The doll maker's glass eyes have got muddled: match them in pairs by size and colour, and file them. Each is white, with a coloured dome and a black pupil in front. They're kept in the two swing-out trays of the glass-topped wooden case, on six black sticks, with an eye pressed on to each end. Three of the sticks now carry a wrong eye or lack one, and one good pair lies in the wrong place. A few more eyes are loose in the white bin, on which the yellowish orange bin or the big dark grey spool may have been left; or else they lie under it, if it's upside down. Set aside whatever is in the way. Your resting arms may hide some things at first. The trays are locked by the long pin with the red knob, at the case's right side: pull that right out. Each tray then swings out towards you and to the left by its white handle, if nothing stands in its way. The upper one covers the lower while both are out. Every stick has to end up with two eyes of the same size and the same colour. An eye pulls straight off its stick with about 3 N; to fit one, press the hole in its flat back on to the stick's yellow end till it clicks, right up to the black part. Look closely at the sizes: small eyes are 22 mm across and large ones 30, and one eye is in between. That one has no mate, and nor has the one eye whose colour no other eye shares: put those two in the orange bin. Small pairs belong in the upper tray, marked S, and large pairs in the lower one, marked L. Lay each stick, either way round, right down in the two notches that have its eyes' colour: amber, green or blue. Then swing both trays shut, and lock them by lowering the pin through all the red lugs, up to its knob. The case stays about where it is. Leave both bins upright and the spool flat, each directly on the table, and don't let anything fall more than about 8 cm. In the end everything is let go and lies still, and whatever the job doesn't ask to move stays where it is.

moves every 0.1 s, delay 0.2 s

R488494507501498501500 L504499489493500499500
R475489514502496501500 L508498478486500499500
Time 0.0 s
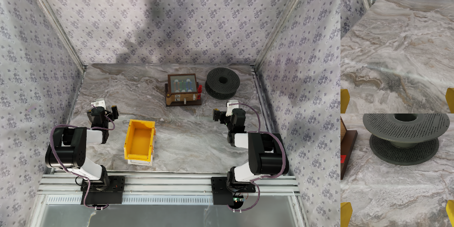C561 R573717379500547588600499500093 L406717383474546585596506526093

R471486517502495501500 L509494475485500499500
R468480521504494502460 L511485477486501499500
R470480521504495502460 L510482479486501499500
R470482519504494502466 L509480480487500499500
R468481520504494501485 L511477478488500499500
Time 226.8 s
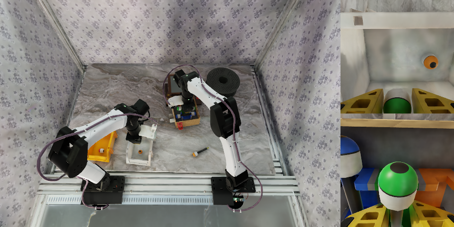C561 R519719381500600500481500598018 L459715337507600497488498401025

R504471489496499499500 L482470501503484500490
R505463490496500499500 L476476500502480501490
R506462490496501498500 L475477501502478501490
R507468486496508498500 L475476500502476501490
R507475483497515498500 L475474500502475500490
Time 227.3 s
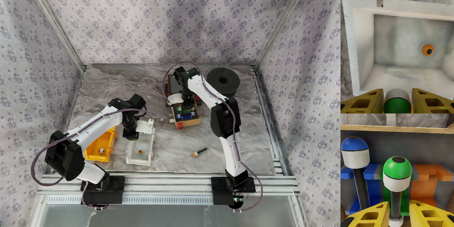C561 R519712382498600500480500598018 L454708339505600499502499400025

R505487483499522499500 L474473500502473499490
R503490486502527501500 L473473500502471499490
R503488484503529501500 L473473500502471499490
R500483486506530502500 L474474500503471500490
R501481487507531502500 L474475500503471500490
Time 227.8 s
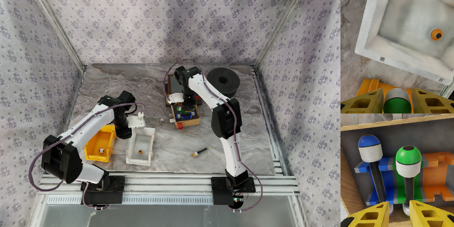C561 R521712376501600495500505600018 L443705340502600498534498406025

R503482486506532502500 L474476500503471500490
R504484487506532502500 L473477501503471500490
R504486487506532502500 L473478501503471500490
R504486486506532502500 L474481501502472501490
R503486486506532502500 L474484501501472501490
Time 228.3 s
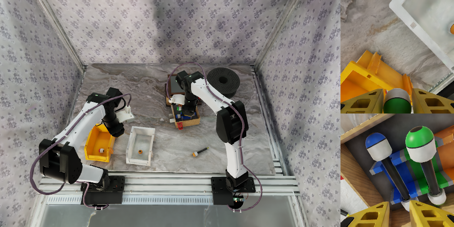C561 R523711370500600496534504594018 L432704341499600497564498424025

R503486487506532502511 L475486501501472501490
R503487487505532502511 L475488502501471501490
R503488487505532501507 L476489502500471501490
R504488487505532501500 L476489503500471501490
R504489486505532501500 L476489504501471501490
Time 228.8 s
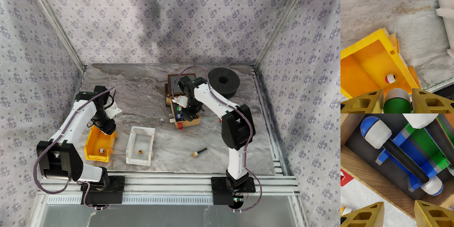C561 R525712363500600496564503577029 L421703343497600494587499450025

R504489486505532502500 L476489505502472500490
R504489486506532502500 L477493511505475500490
R504490487506532502500 L478496518508478501490
R504491487505532502500 L487507512505485500490
R504492487505532502500 L494518504503491500490
